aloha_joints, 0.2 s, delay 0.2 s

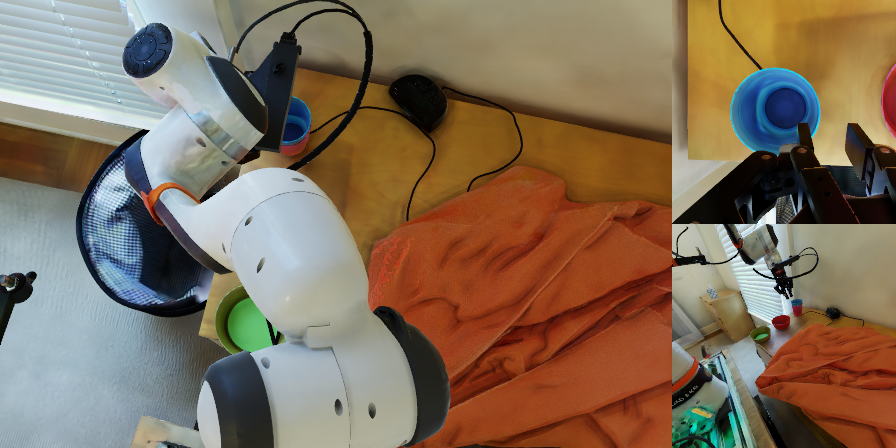R joints -11 27 43 -111 -45 122 -38, 563 231 147, 14 -29 -95, -99 -10 -12, 30. Camera 196 6 1338, 22 7 -97, 30 -95 0
[-0.193, 0.469, 0.757, -1.935, -0.787, 2.127, -0.667, 0.34]

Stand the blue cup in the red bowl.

[-0.185, 0.489, 0.733, -1.942, -0.811, 2.154, -0.656, 0.34]
